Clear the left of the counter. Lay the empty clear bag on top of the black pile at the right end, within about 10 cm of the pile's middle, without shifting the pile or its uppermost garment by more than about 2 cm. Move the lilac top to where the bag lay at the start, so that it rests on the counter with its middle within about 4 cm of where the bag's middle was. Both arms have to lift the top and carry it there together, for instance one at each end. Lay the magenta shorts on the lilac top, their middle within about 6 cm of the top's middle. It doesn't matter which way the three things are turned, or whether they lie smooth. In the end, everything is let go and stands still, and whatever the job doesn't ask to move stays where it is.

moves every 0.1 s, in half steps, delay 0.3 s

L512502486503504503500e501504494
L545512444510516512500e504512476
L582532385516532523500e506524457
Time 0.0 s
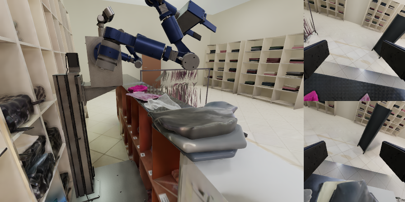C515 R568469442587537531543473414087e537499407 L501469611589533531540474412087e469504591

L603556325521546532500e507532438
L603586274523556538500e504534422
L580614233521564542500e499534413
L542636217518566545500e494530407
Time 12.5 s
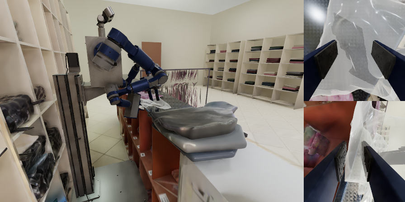C515 R484579485537540584516408536022e511521452 L505572498522595479431500428056e444546542

Re500502500 L502496499e510496515
L504488502
L505478503
L504484502
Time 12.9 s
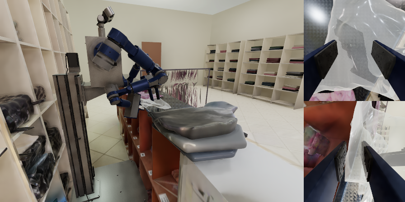C515 R484579485538540584516408536022e511521452 L506570498522595479430500428056e447544544

R497488500504500499490 L507486505
R497476500507500497490 L512480508
R497472500507500497481 L515478509e506484485
R494474499507500497484 L513478510e505486483
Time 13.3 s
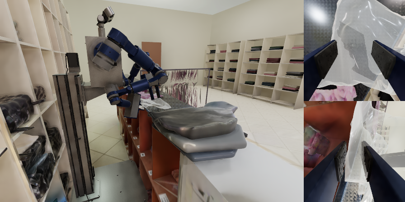C515 R484579485538539584516408536021e511521452 L507567499522595479431500428056e449542545

R494474499507500497486 L512478508
R494472499509500498488 L513478510
R496472498509500498490 L513478510
R496474498507500497492 L513478510
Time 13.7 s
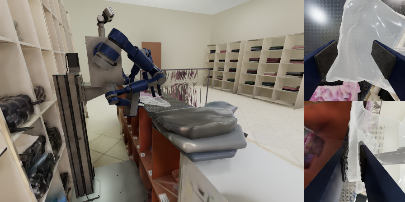C515 R483573485539533586513406530013e508523453 L510562501522595479431500428056e451539543

R497486500506500498494 L508486507
R498496501503500500495 L503496500
R500498500500500500495
R500498500500500500495
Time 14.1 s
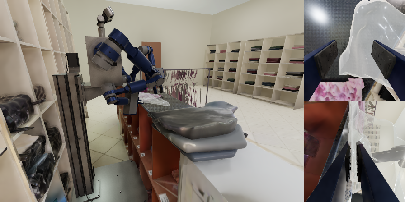C515 R482568484540528587511404526007e506525455 L512558503522595479431500428056e453536543

hold
L498502504498498501500e501502504
L498506514495494504500e502508519
L500512528492486506500e505514535
L499514544488478507500e506520552
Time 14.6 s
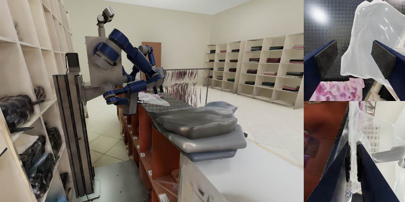C515 R482568484540528588511404525007e506525455 L512558503521595479431500428056e454536544

L500512557485472510500e505522570
L498508568483468511500e506520585
L497502582483466511500e504518597
L492492589482464512500e500510602
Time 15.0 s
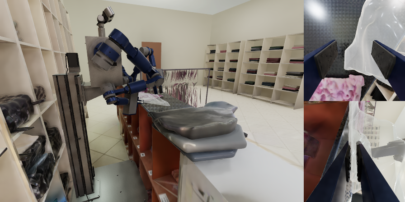C515 R482568484540528588511404525007e506525455 L512560510519595474441490420056e454539553

L487480592483462511500e498504609
L481472595485462510500e492496612
L476464594483464508500e487490611
L471460592487466506500e482484609
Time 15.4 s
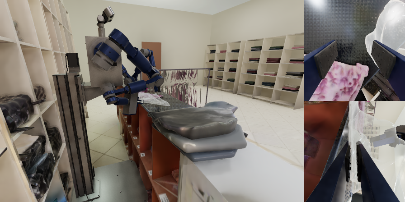C515 R482568484540528588511404525007e506525455 L511559528519592466466474410056e455542573

L467460583491470508500e481478600
L464460570492474506500e481474588
L465464562494478505500e477476577
L466470548495482504500e479478560
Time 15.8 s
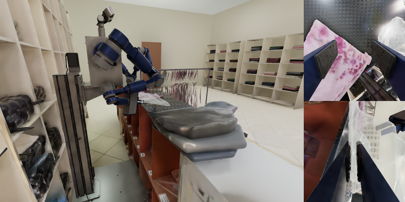C515 R482568484540528588511404525007e506525455 L505551547523589462494462408056e452540596

L474478534498486501500e484484544
L487488518500494500500e489490524
L495496507e495496509
hold
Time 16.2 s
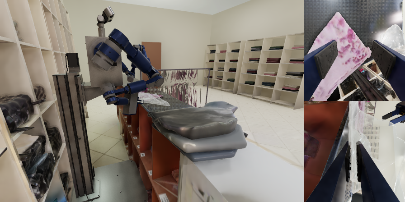C515 R482568484540528588511404525007e506525455 L498544559526588462510458410056e448535611

hold
hold
hold
L493508508499496506500e493502508
